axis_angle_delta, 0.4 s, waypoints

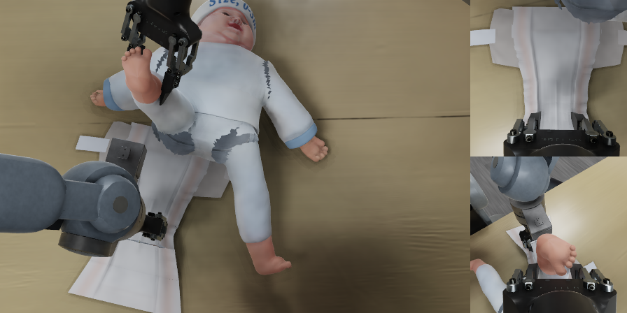R 430 144 281, -41 30 -86, 61 79 -1, 47. L 302 187 26, 10 -3 -99, -26 -96 0, 47. Camera 101 44 948, 33 -1 -94, -4 -100 0

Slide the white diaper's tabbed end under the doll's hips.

right position: 0.0 0.0 0.0; rotation: 0.03 0.34 -0.94 0.1; gripper: 3.6
left position: 0.8 -3.9 -0.2; rotation: 0.09 0.03 -1.00 0.8; gripper: 3.6
